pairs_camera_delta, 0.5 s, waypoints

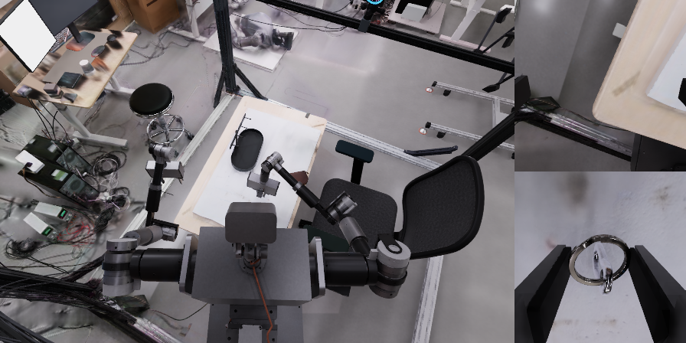R 20 120 1453, -7 48 88, -94 -33 11, 29. L -427 51 1382, -1 50 87, 100 2 0, 82. Camera 1408, -1 -48 -88

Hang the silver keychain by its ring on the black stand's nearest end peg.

R: position x=-108 y=-109 z=-12 rotation rx=-12.5 ry=-15.9 rz=+53.6 grip=-3 | L: position x=-2 y=-2 z=-1
